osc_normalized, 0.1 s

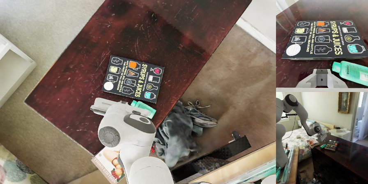R 511 267 52, 35 -28 -89, -62 -78 0, 0. Camera 375 269 1340, 12 -5 -99, -41 -91 0

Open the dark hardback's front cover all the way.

[0.022, -0.004, -0.044, 0.000, 0.000, 0.000, 1.00]
